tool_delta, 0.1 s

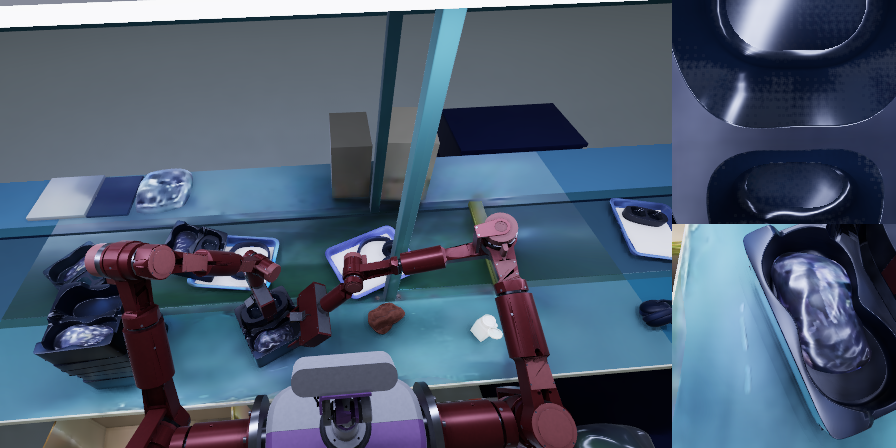R -148 1034 450, -62 78 -7, -12 0 99, 91. L -261 1116 568, -2 100 0, -51 -1 86, 82. Camera 1215, -1 76 65, 100 1 0

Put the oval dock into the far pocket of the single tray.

R501501498500500500501 L500500503500500499459
